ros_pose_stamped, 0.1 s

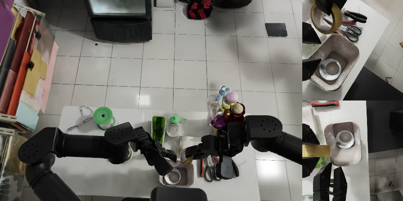R 286 -89 253, -6 43 -90, 12 90 42, 24. L 265 -6 207, -4 -46 -89, -57 74 -36, 30. Camera 70 51 1262, 41 3 -91, 3 -100 -2
right_pose: {position: {x: 0.2857, y: -0.0894, z: 0.2529}, orientation: {x: -0.055, y: -0.974, z: -0.218, w: 0.042}}
right_gripper: {position: 0.0237}
left_pose: {position: {x: 0.2649, y: -0.0059, z: 0.2074}, orientation: {x: 0.283, y: -0.929, z: 0.220, w: 0.091}}
left_gripper: {position: 0.0303}

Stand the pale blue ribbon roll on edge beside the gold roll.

right_pose: {position: {x: 0.2819, y: -0.1375, z: 0.2756}, orientation: {x: -0.047, y: -0.992, z: -0.099, w: 0.058}}
right_gripper: {position: 0.0092}
left_pose: {position: {x: 0.2464, y: -0.0409, z: 0.1869}, orientation: {x: 0.265, y: -0.960, z: 0.093, w: 0.020}}
left_gripper: {position: 0.0310}
